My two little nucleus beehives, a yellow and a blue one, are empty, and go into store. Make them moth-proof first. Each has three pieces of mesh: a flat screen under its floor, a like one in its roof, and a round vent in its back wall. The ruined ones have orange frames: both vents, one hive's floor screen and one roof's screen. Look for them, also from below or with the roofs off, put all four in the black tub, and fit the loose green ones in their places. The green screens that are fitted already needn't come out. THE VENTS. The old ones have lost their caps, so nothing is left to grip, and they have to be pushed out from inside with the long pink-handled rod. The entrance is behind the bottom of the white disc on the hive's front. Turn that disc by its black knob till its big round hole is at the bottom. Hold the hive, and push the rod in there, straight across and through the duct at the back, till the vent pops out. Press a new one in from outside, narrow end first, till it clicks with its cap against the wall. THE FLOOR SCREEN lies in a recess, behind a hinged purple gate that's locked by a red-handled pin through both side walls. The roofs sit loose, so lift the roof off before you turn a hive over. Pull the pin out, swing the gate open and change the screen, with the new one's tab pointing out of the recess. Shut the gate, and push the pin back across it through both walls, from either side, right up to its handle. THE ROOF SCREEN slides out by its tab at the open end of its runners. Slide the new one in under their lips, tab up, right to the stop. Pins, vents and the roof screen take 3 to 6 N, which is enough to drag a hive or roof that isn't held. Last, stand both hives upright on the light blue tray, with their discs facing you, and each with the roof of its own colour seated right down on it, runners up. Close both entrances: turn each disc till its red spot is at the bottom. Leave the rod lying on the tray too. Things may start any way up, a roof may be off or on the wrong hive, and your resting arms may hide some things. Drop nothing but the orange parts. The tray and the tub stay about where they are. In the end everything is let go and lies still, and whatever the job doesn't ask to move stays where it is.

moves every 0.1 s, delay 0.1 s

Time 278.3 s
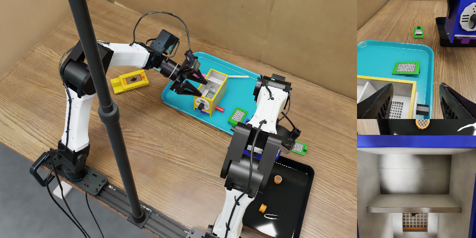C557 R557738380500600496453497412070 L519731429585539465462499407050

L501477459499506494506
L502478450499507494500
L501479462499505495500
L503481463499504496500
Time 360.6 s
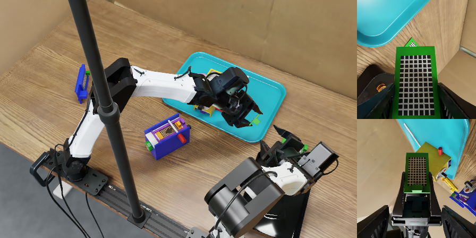C557 R563726384469532590441567455054 L559734402574567504559432543045

R497501505
R494504510500500501494
R493506514499500502494
R493509517497501503494
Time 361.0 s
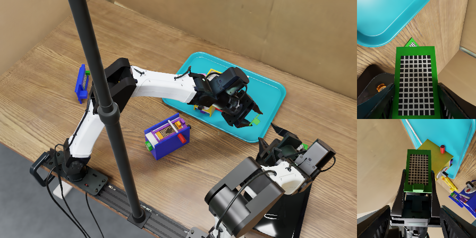C557 R561725387467529590444570456048 L559734402574567504559432543045

R495510517496502503500
R498508512496503502500
R500508510496504502500
R502507510497504501500
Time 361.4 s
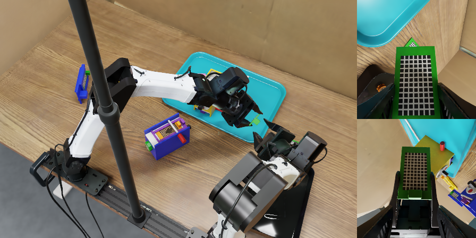C557 R558727392465530589443569454045 L559734402574567504559432543045

R502507510497504501500
R503506506497504501500
R503505506497504500500
R503505507498503500500
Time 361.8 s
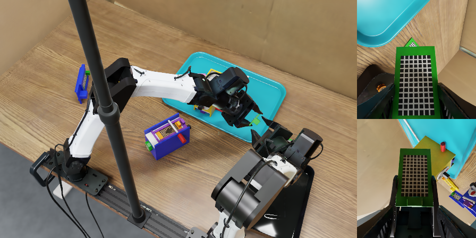C557 R557728395465530589442568454045 L559734402574567504559432543045

R502505508498503499500
R503505507498503500500
R503504507498503499500
R504503505498503500500
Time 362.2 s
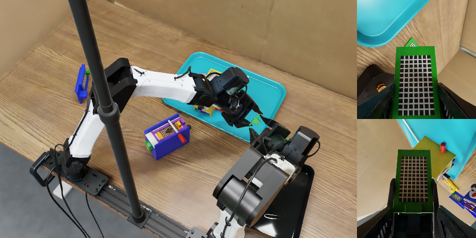C557 R556729397465531588442567454045 L559734402574567504559432543045

R505502504499503499500
R505501503499503499500
R504501502499503499500
R504502502499503499460 L500499498
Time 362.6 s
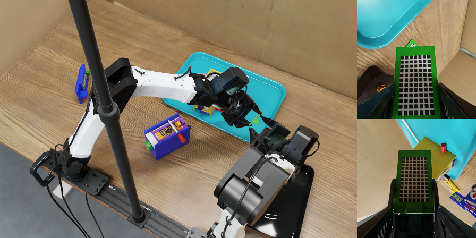C557 R556730397465531589442567454045 L559735403574567504559432543045

R504502502499503499460 L500499498
R503502501499502499480 L500498498
R503501501499502499486 L500499498
R503501501499502499486 L500499498
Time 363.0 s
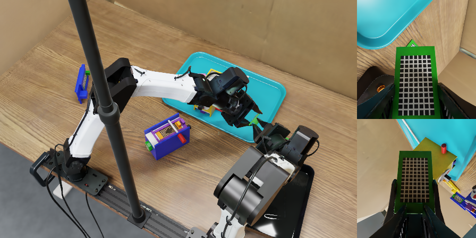C557 R556730397466531589442567454015 L559735403574567504559432543045

R503501501499502499486 L500499498
R503501501 L500499498
R503501501 L500499498
R502501501 L500499498
R503501501 L500499498
R503501500 L500499498
R503500500 L500499497
R503500500 L500499497
R503500500 L500499497
R503500500 L500499498499500500521
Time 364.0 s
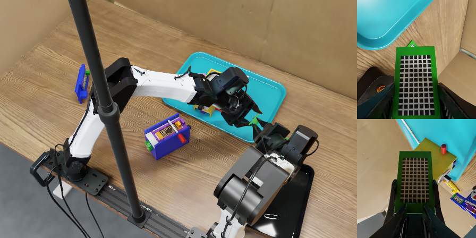C557 R556730397466531589442567454015 L559735403574567505559432543045

R503500500 L500498498499500500521
R503500500 L500499498499500500518
R497497499 L499499503
R495496499502496502490 L498499507501497500500
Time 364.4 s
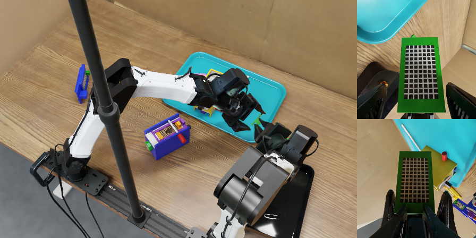C557 R558731398471534589441567455015 L560735401574567501560433543065

R495495499502496502490 L498499507501497500500
R495495499502496502490 L498499507501497500500
R497496499502497501490 L498500506
R499496500 L498500505
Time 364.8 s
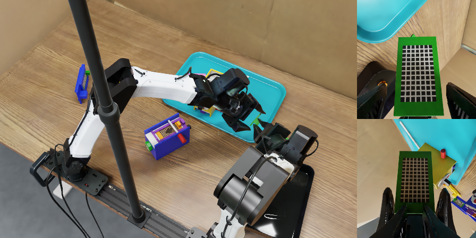C557 R557731398469533589441567454015 L560735401574567501560433543065

R500497500 L499500504
R501498501 L499500502
R502499501
R502499501 L493502508502500502500
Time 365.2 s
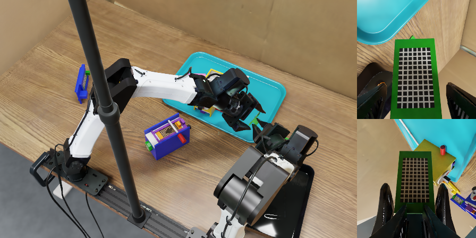C557 R556730397467532589441566454015 L560735401574567503559432544065

R502499501 L488503515502499503500
R501499501 L485498514502499503500
L484492512502500502500
L481484506
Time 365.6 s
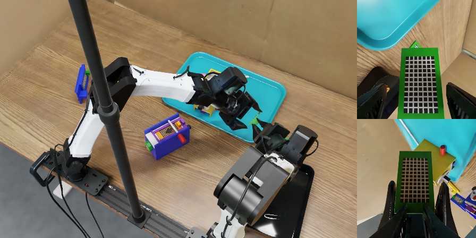C557 R556730397467532589441566454015 L557736404572569504560434545065

R502499501 L478480502
R502499501 L477480501
L478481502
L482487502
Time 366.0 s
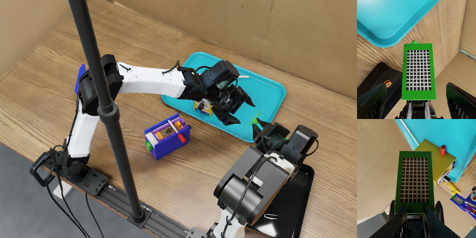C557 R556730398467532589442567454015 L550728404573568505560433544065

L486492502
L485498503
L482502504501502503500
R499494502503498497490 L472504509502503504500
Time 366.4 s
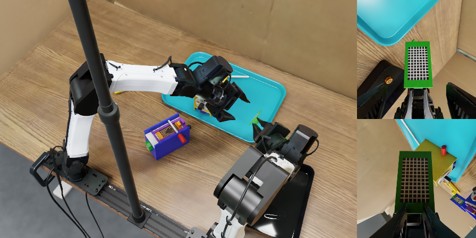C557 R557730398467532589442567454015 L546725404573569506560433544065

R498487504506494494490 L464502512503503505500
R498487504507494494490 L470501510503503504500
R495488503507493494490 L469500510503504503500
R492493502506492495490 L466502509503505504500
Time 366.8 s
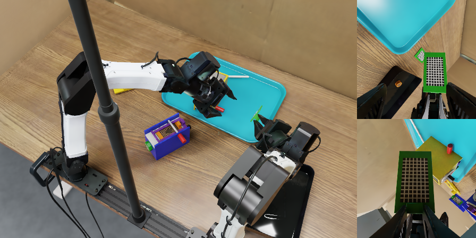C557 R557727399465529589447572456015 L536725408570571508562434543065

R491492502507492494490 L458505511503505505500
R493493501506494495490 L472502508502504503500
R492492501507492494490 L472502507502505503500
R490492502508490493490 L468504507502505504500
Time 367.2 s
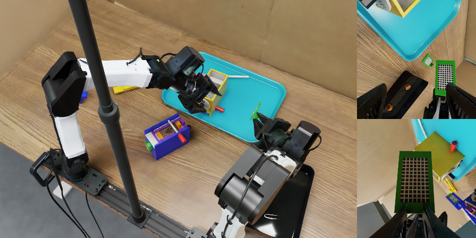C557 R556725399462526589454578457015 L524725412567574510565435540065

R488490503510489491490 L459505510503505505500
R489492502508491493490 L473502507502505503500
R486492503508490493490 L473502507503505503500
R485492504509489492490 L469505507502506504500
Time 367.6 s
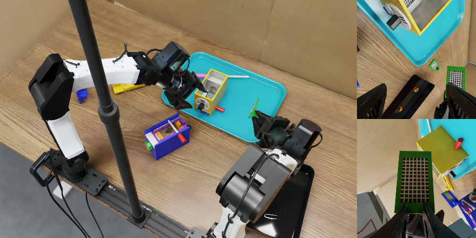C557 R554723400457523587462583460015 L514725415564576512568437538065

R483492504511488490490 L459506510502505506500
R486493502508491493490 L473502507502505503500
R485494502508490493490 L474502506503506502500
R484494503509489492490 L469504506502506504500
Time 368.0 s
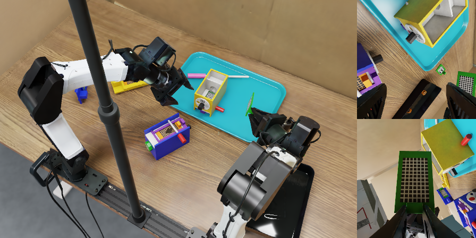C557 R551721401452519585472589464015 L503725419561578513570439536065

R481494504511488491490 L460506509502505505500
R480494503511487490490 L460503511503506504500
R479495503511487490490 L460503510503506504500
R479495503511487490490 L461503509503507504500
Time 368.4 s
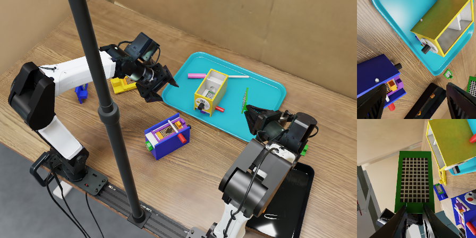C557 R547720403444516581486595472015 L487726423556581515574442535065

R478498502510488491490 L461504509503507504500
R477499502510488491490 L461504509503508504500
R477500502509487492490 L461504509503508504500
R478500502510487491490 L464498512505508503500
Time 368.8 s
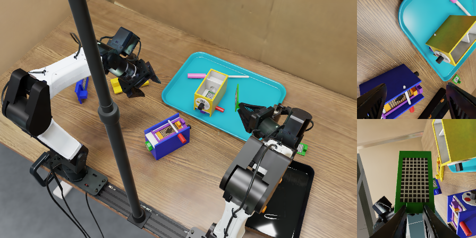C557 R542720404437514577496598478015 L475726427552583517577445533065

R478499502511488491490 L466493515506508502500
R478498502512488490490 L467489517507508502500
R482499501509491493490 L479487515507508500500
R482499502509491493490 L479489516507508501500
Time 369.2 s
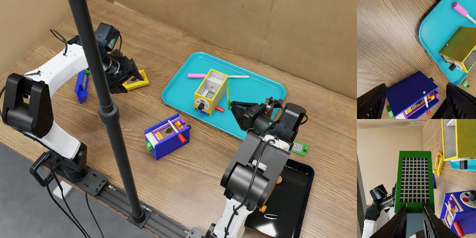C557 R536720405430513570508599489015 L460726432548585520580448529065

R480500502509490493490 L474495515504507502500
R478500503510488491490 L466500517503506503500
R483500501508491493490 L477501515502506502500
R482499502511491492490 L477501514503507502500
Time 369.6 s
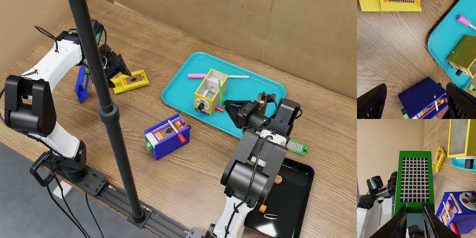C557 R532720406426514566514599495015 L451726435545587522582450527065

R480500502511490492490 L472499515503507502500
R476501503511488492490 L464498518504506502500
R482501501509491494490 L476498515503506501500
R483502502510492492490 L477498514503507501500
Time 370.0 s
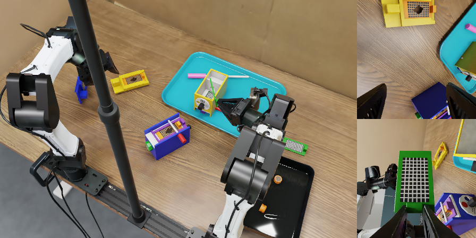C557 R526721408421515560523597507015 L438726439541588523585453525065

R482503503509492491490 L472498515503507501500
R479505506510491489490 L463498519504506502500
R485504505510494491490 L475499515504506501500
R482505505512492490490 L475500515504507502500
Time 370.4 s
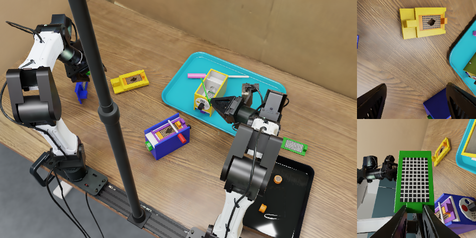C557 R522721409418517555529595514015 L429726442539589524586456524065

R477506505512490489490 L471502515504507502500
R478506505510490490490 L473502514503505501500
R475505505513489488490 L484502510502505500500
R473506506515487487490 L493500507502505499500
